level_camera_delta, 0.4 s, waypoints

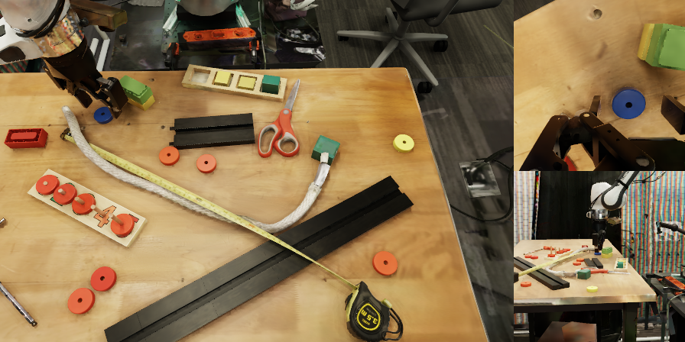R -310 519 413, 0 100 0, 93 0 -37, 63. Camera 541, -1 89 46, 100 1 0

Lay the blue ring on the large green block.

R497505497500499501499
